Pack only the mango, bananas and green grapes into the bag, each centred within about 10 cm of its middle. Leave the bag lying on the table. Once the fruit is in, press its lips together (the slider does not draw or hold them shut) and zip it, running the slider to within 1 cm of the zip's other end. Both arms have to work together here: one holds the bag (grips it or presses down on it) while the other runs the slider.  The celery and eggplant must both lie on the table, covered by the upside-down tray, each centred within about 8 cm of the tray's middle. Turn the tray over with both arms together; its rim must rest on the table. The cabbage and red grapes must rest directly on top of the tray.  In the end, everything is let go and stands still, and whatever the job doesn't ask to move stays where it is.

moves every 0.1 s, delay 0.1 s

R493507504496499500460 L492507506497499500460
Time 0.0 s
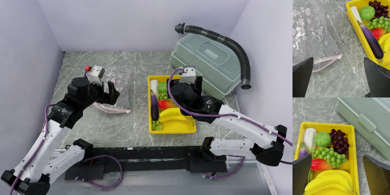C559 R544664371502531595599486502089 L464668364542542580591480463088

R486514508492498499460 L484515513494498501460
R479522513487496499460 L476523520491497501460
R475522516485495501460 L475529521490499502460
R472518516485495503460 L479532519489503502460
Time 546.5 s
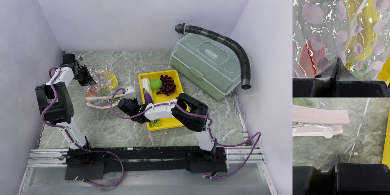C559 R481727377471555579592494538000 L428714405528582550582453532000

R477468506512493511500 L488503521508498506500
R479470504510494510500 L488503521508498506500
R482473501507495509500 L488503521507498506500
R482473500506496509500 L488503520507498506500
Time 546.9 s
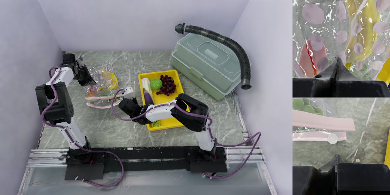C559 R479726378467550580591493542000 L428714405528582551582453532000

R482473500505497510500 L488502520507498506500
R482473500505498510500 L488502521507498506500
R482473500504498510500 L488503521507498506500
R483473501504498510500 L488503520507498506500
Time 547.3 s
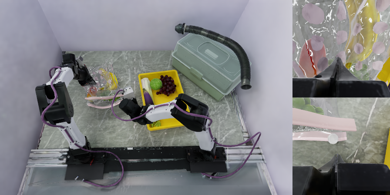C559 R479726378466550580590492543000 L428714405528582551582453532000

R484474501504499510500 L489503520507498506500
R486476501504499509500 L489503520507498506500
R488478501503499507500 L489503519507498506500
R493486499501499504500 L489503519507498506500
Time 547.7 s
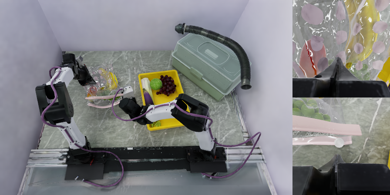C559 R475720379462543581590499543000 L428714406527581551582453531000

R498495498 L489503519507498506500
R501503497 L489503519507498506500
R503507497498500496500 L489503519507498506500
R503507498498500496500 L489503519507498506500
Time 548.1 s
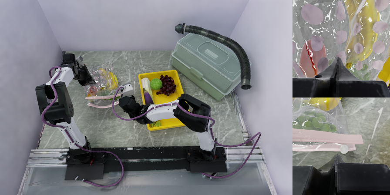C559 R474718379460542582590501544000 L428714406527581551582453531000

R504507498499500497500 L489503519507498506500
R503506499 L489503519507498506500
R503506499 L489503519507498506500
R503506499 L489503519507498506500
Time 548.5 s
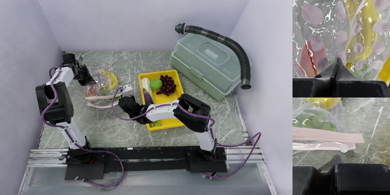C559 R474718379460543581590500544000 L428714406527581551582453531000

R503506499 L489503519507498506500
R503505499 L489503519507498506500
R502505499 L489503519507498506500
R503505499 L489503519507498506500
R502505499 L489503519507498506500
R503505499 L489503519507498506500
R499508505 L489503519507498506500
R496511510 L489503519507498506500
R493512515 L489503519507498506500
R490512520 L489503519507498506500
R492504520 L489503519507498506500
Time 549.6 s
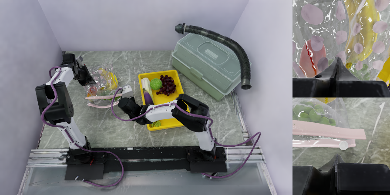C559 R474722379461545581589497545000 L428714406527581551582453531000

R496498521502501503500 L489503518506498506500
R503500519 L489503518506498506500
R503499516 L489503518506498506500
R502503512 L489503518506498506500
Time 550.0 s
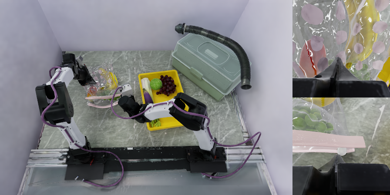C559 R474722382461544581590498544000 L428714406527581551582453531000

R502508510 L489503518506498506500
R503512508 L489503518506498506500
R503515507 L489503518506498506500
R503517507 L489503518506498506500
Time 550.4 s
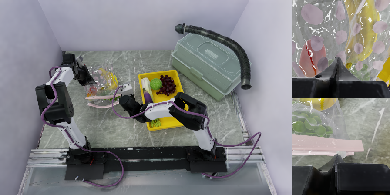C559 R474722383460543581590499544000 L428714406527581551582453531000

R503516508 L489503518506498506500
R503512508 L489503518506498506500
R504511507 L489503518506498506500
R505511507 L489503518506498506500
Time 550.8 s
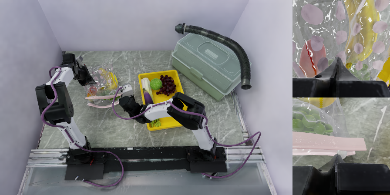C559 R473724383460542581590499544000 L428714406527581551582453531000

R505511507 L489503518506498506500
R505511507 L489503518506498506500
R505511506 L489503518506498506500
R505510505 L489503518506498506500
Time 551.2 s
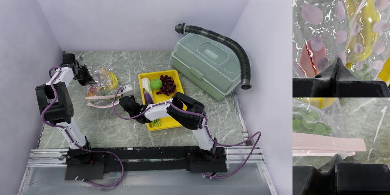C559 R473724384459541582589500545000 L428714406527581551582453531000

R505509504 L489503518506498506500
R506509502499501497500 L489503518506498505500
R505508500498500497500 L489503518506498506500
R505507499498500497500 L489503518506498506500
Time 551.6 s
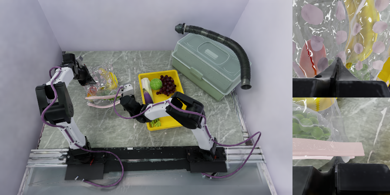C559 R473725385459540582590501544000 L428714406527581551582453531000

R505507499498500497500 L489503518506498506500
R505507499499500497500 L489503518506498506500
R505507498499500497500 L489503518506498506500
R505507499499501497500 L489503518506498506500
R505506498499501497500 L489503518506498506500
R505506499499501497500 L489503518506498506500
R505506498499501497500 L489503518506498506500
R505506499499501497500 L489503518506498506500
R505506499499501497500 L489503518506498506500
R504505499 L489503518506498506500
R504506498497501497500 L489503518506498506500
R504507497494500496500 L489503518506498506500
R501507495495500496500 L489503518506498506500
R498507494495500496500 L489503518506498506500
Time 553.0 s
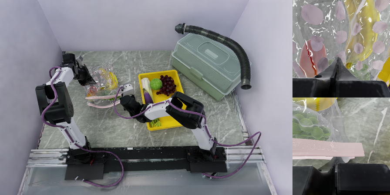C559 R473725385459541581590501544000 L428714406527581551582453531000

R495507492495500496500 L489503518506498506500
R492507491496500497500 L489503518506498505500
R489507490496500497500 L489503518506498506500
R487506490497500498500 L489503518506498506500
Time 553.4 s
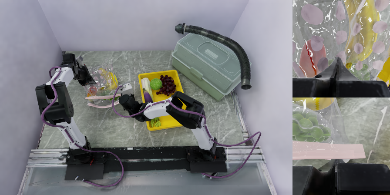C559 R473725385461543581590500544000 L428714406527581551582453531000

R485506489497499499500 L489503518507498506500
R482506487497498500500 L489503518507498506500
R480506485497498501500 L489503518506498506500
R478506484497497501500 L489503518506498506500
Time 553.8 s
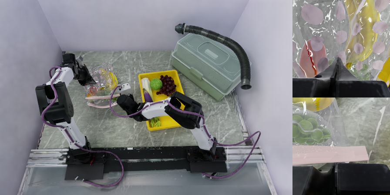C559 R472725386465544583591497541000 L428714406527581551582453531000

R478505483496496502500 L489503518506498506500
R477505482496495502500 L489503518506498506500
R474505480495494503500 L489503518506498505500
R473504480496493504500 L489503518506498506500
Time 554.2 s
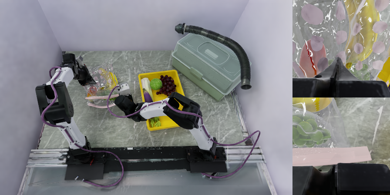C559 R472726386469543584593494537000 L428714406527581551582453531000

R474504480495493504500 L489503518506498506500
R474504480495492505500 L489503518506498506500
R474504480495492505500 L489503518506498505500
R474504480495492505500 L489503518506498506500
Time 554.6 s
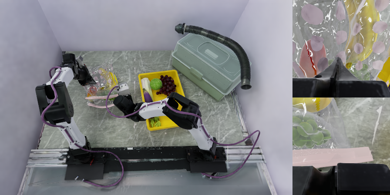C559 R472726386470544585593493536000 L428714406527581551582453531000

R474504480495492505500 L489503518506498506500
R474504480495492505500 L489503518506498506500
R475504480495492506500 L489503518506498506500
R475504480495492506500 L489503518506498506500
R484500484495492506500 L489503518506498506500
R491498488495492506500 L489503518506498506500
R493497489495491505500 L489503518507498506500
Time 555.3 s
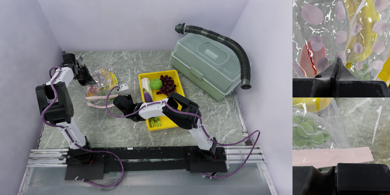C559 R472726386470543585593493536000 L428714406527581551582453531000

R498493491495491505500 L489503518506498506500
R503489491495492503500 L489503518506498506500
R504486491495493502500 L489503518506498506500
R505484492496495500500 L489503518506498505500
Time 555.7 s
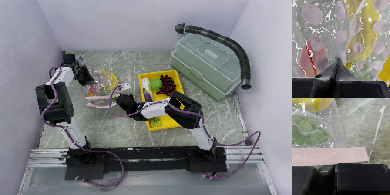C559 R473725385464545582591498540000 L428714406527581551582453531000

R506486496497496500500 L489503518506498506500
R507487499499497500500 L489503518506498506500
R507488500 L489503518506498506500
R506488501 L489503518506498506500
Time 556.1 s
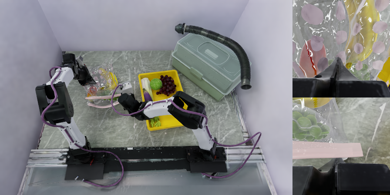C559 R475724384462547580590499543000 L428714406527581551582453531000

R504489502 L489503518507498506500
R502489501 L489503518506498506500
R501489501 L489503518506498506500
R500489501 L489503518506498505500
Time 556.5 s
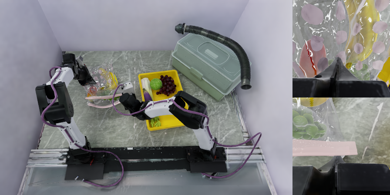C559 R475724384462548580590498543000 L428714406527581551582453531000

R500489501 L489503518506498506500
R500489501 L489503518506498506500
R500489501 L489503518506498506500
R499492501 L489503518506498506500
R499494501 L489503518506498506500
R496495500 L489503518506498506500
R493496498 L489503518506498506500
R490497497 L489503518506498506500
R486497495 L489503518506498506500
R483498494 L489503518506498506500
R481498494 L489503518506498506500
R478499493500499503500 L489503518506498506500
R475500491500498504500 L489503518506498506500
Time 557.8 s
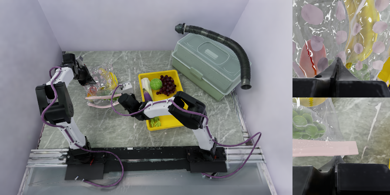C559 R475724385465547581591495542000 L428714406527581551582453531000

R471500490499497505500 L489503518506498505500
R468500489498496506500 L489503518506498506500
R464500487497495507500 L489503518506498506500
R460500485497494508500 L489503518506498506500
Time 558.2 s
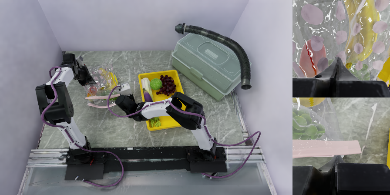C559 R475724384472546584592489537000 L428714406527581551582453531000

R457500484496493510500 L489503518506498506500
R455500483496492512500 L489503518506498505500
R460501485496493511500 L489503518506498505500
R465501487496494510500 L489503518506498506500
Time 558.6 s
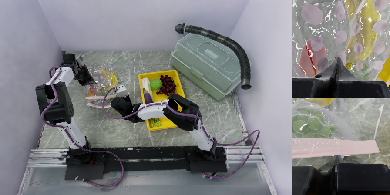C559 R470724382470545584592489539000 L428714406527581551582453531000

R467501488496494510500 L489503518506498506500
R468501489496495509500 L489503518506498505500
R472501490496495509500 L489503518506498505500
R474501491496495508500 L489503518506498506500
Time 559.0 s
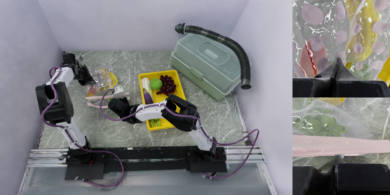C559 R467724380468545583591490540000 L428714406527581551582453531000

R478501493496496508500 L489503518506498506500
R478501493496496508500 L489503518506498505500
R478501493496496508500 L489503518506498505500
R478501493496496508500 L489503518506498505500
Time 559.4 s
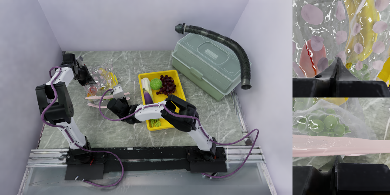C559 R466724380468546583591490540000 L428714406527581551582453531000

R479501493496496508500 L489503518506498506500
R479501493496495509500 L489503518506498506500
R479501493497495509500 L489503518506498505500
R473501491497495508500 L489503518506498505500
R468500488497494508500 L489503518506498506500
R463500486497494509500 L489503518506498506500
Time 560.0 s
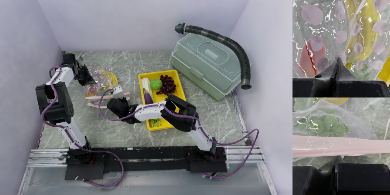C559 R466724380468546583591490540000 L428714406527581551582453531000

R461500485497494509500 L489503518506498505500
R461499484496494509500 L489503518506498505500
R461499485496494508500 L489503518506498505500
R460500484496494508500 L489503518506498505500
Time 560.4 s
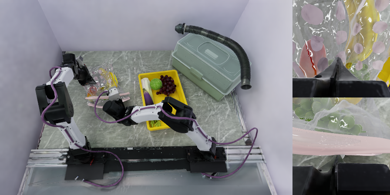C559 R459724376466546582590490543000 L428714406527581551582453531000

R459500484497495508500 L489503518506498506500
R458500484497495509500 L489503518506498506500
R458500484497495509500 L489503518506498505500
R458500484497496509500 L489503518506498505500
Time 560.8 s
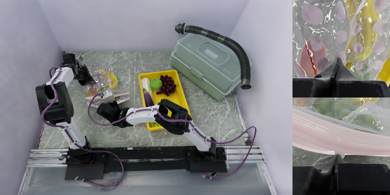C559 R453724373464546581589490545000 L428714406527581551582453531000

R459500485496496509500 L489503518506498505500
R459500485496496509500 L489503518506498506500
R461500486496496509500 L489503518506498505500
R463501487497497508500 L489503518506498505500
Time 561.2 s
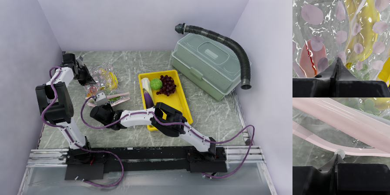C559 R445724369461546580588491547000 L428714406527581551582453531000

R465501488497497508500 L489503518506498505500
R467501489497497508500 L489503518506498505500
R468501490497498508500 L489503518506498505500
R469501491497498508500 L489503518506498506500
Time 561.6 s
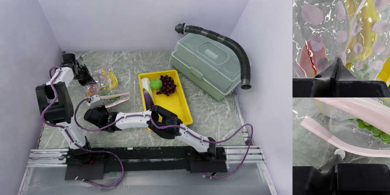C559 R438724365460546579586491549000 L428714406527581551582453531000

R468501491497498508500 L489503518506498505500
R475501493497498508500 L489503517506498505500
R476501494497498508500 L489503517506498505500
R478501494497498507500 L489503516506498505500
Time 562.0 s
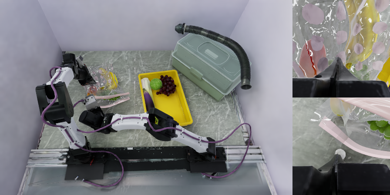C559 R434724364459546579586491550000 L428714406527581552582453531000

R476501493497498507500 L489503516506498505500
R478501493497498508500 L489503516506498505500
R479501493497499508500 L489503515505498505500
R479501493497499508500 L489503515505498505500
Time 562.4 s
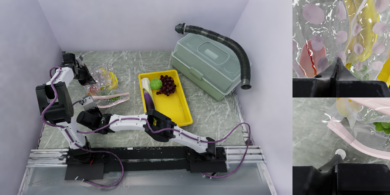C559 R431724363458546578586491551000 L428714407527581552582453531000

R477501492497498508500 L489503515505498505500
R478502492497498508500 L489503515505498505500
R480502493497498508500 L489503515505498505500
R481501493496498508500 L489503515505498505500
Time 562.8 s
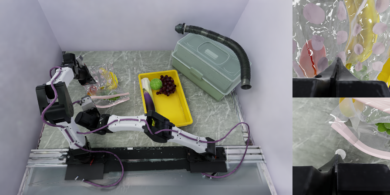C559 R430724363460546579586490550000 L428714407527581552582452531000

R481502493496497508500 L489503514505498505500
R482502492496497509500 L489503514505498505500
R482502492496497509500 L489503514505498505500
R482502492496497509500 L489503514505498505500
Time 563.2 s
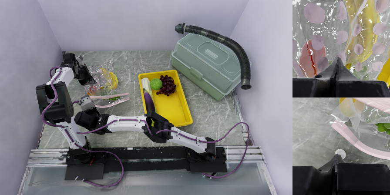C559 R429724363460546579586490549000 L428714407527581552582453531000

R482501492496497509500 L489503514505498505500
R482501492496497509500 L489503514505498505500
R482501492496497509500 L489503514505498505500
R482501492496497509500 L489503514505498505500
R482501492496497509500 L489503514505498505500
R482501492496497509500 L489503514505498505500
R482501492496497509500 L490503514505498505500
R482501492496497509500 L489503514505498505500
R482501492496497509500 L489503514505498505500
R482501492496497509500 L489503514505498505500
R485497493496496509500 L489503514505498505500
R488492494496494509500 L489503514505498505500
R492488495496493509500 L490503514505498505500
R495483495497492509500 L489503514505498505500
R499477494497492508500 L489503514505498505500
R501473490497492506500 L489503514505498505500
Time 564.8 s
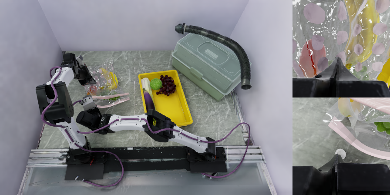C559 R431724363457546578586494551000 L428714407527581552582453531000

R509469485497492505500 L489503514505498505500
R515465480497492505500 L489503514505498505500
R522461477496492506500 L489503514505498505500
R524458474496492506500 L489503514505498505500
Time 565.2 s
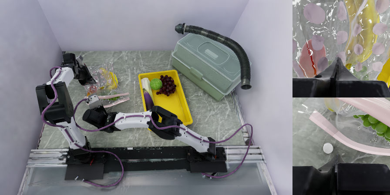C559 R439723363458548577585492552000 L428714407527581552582453531000

R510463477496493508500 L489503514505498505500
R503443481496496512540 L489503514505498505500
R484430487498497519540 L489503514505498505500
R479427489500497521533 L489503514505498505500
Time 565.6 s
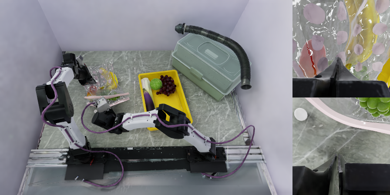C559 R454727359464559572582482555037 L428714407527581552582453531000

R473432491501498523500 L489503514505498505500
R485430489498500520500 L489503514505498505500
R497421494494502516500 L489503514505498505500
R495421494494502517500 L489503514505498505500
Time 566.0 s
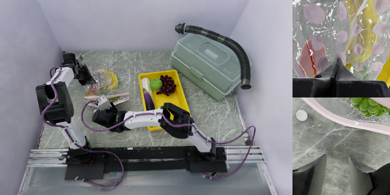C559 R457722358466561571582482555039 L428714407527581552582453531000

R486422496497501520500 L489503514505498505500
R475430498500501523500 L489503514505498505500
R482425502497502520500 L489503514505498505500
R480428502497502520500 L489503514505498505500
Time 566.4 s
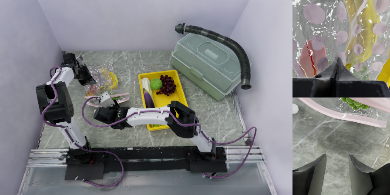C559 R462717357470565569582481554039 L428714407527581552582453531000

R477428502498502522500 L490503514505498505500
R478428513496503521500 L489503514505498505500
R480428522493503518500 L489503514505498505500
R476428521494503520500 L489503514505498505500
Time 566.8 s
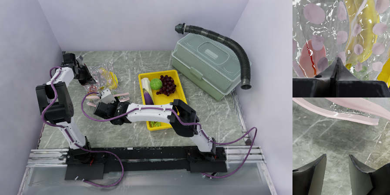C559 R464709360473570566584483552039 L428714407527581552582453531000

R478437524494504517500 L489503514505498505500
R478464523495503513500 L489503514505498505500
R472475527496502511500 L489503514505498505500
R470476524498501513500 L490503514505498505500
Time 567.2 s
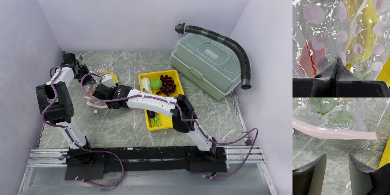C559 R462702371476573564587487547039 L428714407527581552582453531000

R472481523500502514500 L489503514505498505500
R472483520502502516500 L489503514505498505500
R470488511504501518500 L489503514505498505500
R468493506504501519500 L489503514505498505500
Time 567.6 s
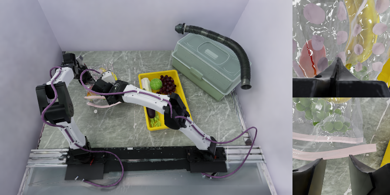C559 R463709377482577562588485544039 L428714407527581553582453531000

R467493503506501520500 L490503514505498505500
R466489503506501522500 L490503514505498505500
R464483503508501523500 L490503513505498505500
R463479503509501524500 L490503512504499505500
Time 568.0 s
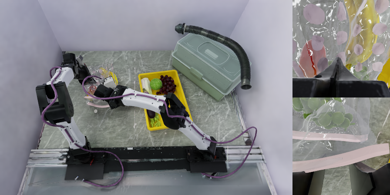C559 R465721375485578560587482545039 L428714408526580553583453530000

R463474506509502525500 L490503511504499504500
R465475506509502524500 L491503510503499504500
R467479506508501522500 L491503510503499504500
R468482506508501519500 L491503510503499504500
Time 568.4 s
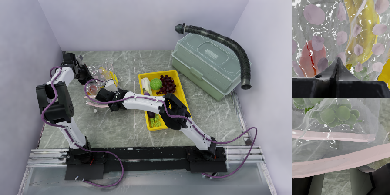C559 R464723375481576562589487544039 L428714408526580554583453530000

R468485506507501518500 L491503510503499504500
R468488506506501517500 L491503510503499504500
R469491506506500517500 L491503510503499504500
R468493506505500517500 L491503510503499504500
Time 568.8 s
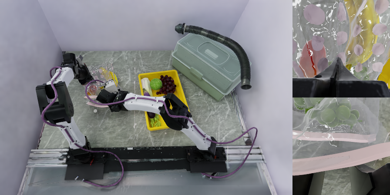C559 R464723375480574564589487543039 L428714408526580554583453530000

R468496506504500517500 L491503510503499504500
R468499506504500516500 L491503510503499504500
R468500506504500516500 L491503510503499504500
R468499506504500516500 L491503510503499504500
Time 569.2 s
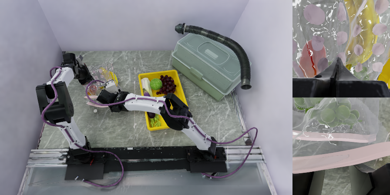C559 R464723375479574564589487543039 L428714408526580554583453530000

R468499506504500516500 L491503510503499504500
R468499506503500516500 L491503510503499504500
R468499506503500516500 L491503510503499504500
R468499507503500516500 L491503510503499504500
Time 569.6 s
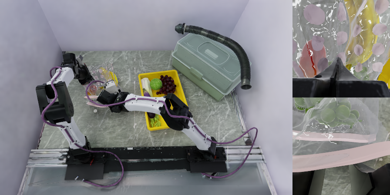C559 R464723375479573565589487543039 L428714408526580554583453530000

R468499506503500516500 L491502510503499504500
R468499506503500516500 L491502510503499504500
R468499506503500516500 L491503510503499504500
R471495500503499516500 L491502510503499504500
R474490493503498516500 L491503510503499504500
R477486486503497515500 L491503510503499504500
R480481480502497514500 L491502510503499504500
R482471476501496513500 L491502510503499504500
